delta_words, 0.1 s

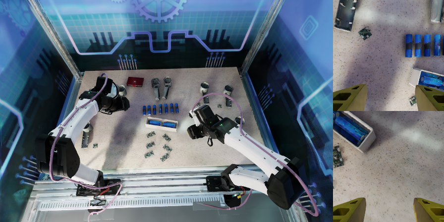R 146 776 386, -22 87 44, 89 0 46, 51. L -228 745 499, 24 87 43, 95 -30 7, 52. Camera 901, 0 84 54, 100 0 0

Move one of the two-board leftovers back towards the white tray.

done
